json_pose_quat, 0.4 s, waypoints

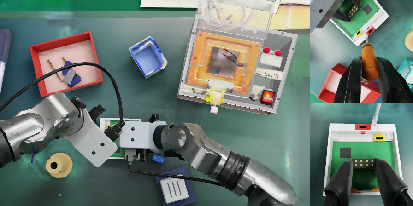R 219 36 25, 3 73 -68, 100 -3 0, 26. L 236 101 115, -3 -14 -99, -68 73 -9, 17. Camera 169 -15 859, 15 -2 -99, -1 -100 1
{"right": {"position": [0.219, 0.036, 0.025], "rotation": [0.276, -0.659, -0.638, -0.287], "gripper": 0.026}, "left": {"position": [0.236, 0.101, 0.115], "rotation": [0.039, 0.365, -0.928, 0.061], "gripper": 0.017}}

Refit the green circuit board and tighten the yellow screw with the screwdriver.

{"right": {"position": [0.215, 0.028, 0.013], "rotation": [0.267, -0.676, -0.635, -0.262], "gripper": 0.000}, "left": {"position": [0.239, 0.088, 0.121], "rotation": [0.038, 0.366, -0.928, 0.056], "gripper": 0.000}}
